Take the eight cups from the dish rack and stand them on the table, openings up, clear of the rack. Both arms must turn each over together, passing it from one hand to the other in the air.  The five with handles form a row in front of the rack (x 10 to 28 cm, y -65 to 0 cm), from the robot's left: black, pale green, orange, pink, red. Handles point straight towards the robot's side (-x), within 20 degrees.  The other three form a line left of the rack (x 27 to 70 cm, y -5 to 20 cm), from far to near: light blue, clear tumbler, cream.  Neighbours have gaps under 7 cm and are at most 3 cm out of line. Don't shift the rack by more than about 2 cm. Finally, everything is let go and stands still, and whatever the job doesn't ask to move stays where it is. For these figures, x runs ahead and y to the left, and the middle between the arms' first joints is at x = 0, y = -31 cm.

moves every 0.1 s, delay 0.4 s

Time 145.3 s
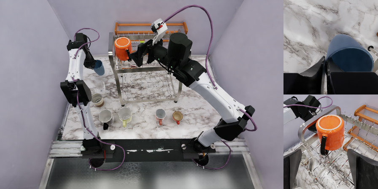C561 R497606367424505564565507576087 L414681401478591536582497557006

R500496498502498499500 L500500497
R500498497502498499500 L500498497
R500498497502498499500 L500499496
R500498497502498499500 L500499496
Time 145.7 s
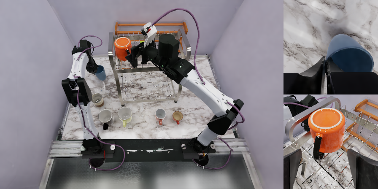C561 R493612371424509564565504576087 L414688400478592534582499557006

R500498498 L500499496
R500498498 L500496497
R501498499 L500494498
R501499499 L500493499
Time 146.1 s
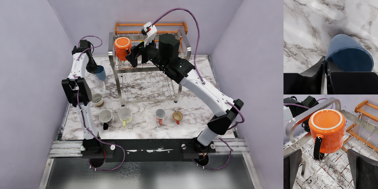C561 R493612371423509564564504577087 L414689400478592534582499557006

L500494500
L500497501
R501499499
hold
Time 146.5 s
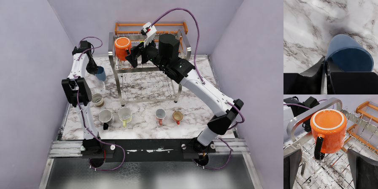C561 R492612370423509563563502578087 L414688399478592533582500557006

hold
hold
hold
hold
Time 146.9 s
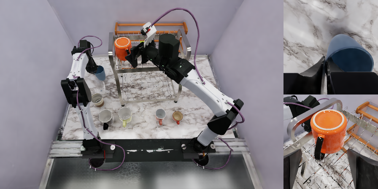C561 R492612371423508563563502578087 L414687399477591534582499557006

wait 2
R497497505 L500503501
R493495510 L500505501499501500495
R487495517500502500500 L499509501
R482501523 L499512501498501499495
R477516527497502497500 L498516501
R474526529495502495500 L498520500497501499495
R474526528495502495500 L498522500496500499495
R476521526495502495500 L498525499495500498495
R480518522496502496500 L498525497495500498495
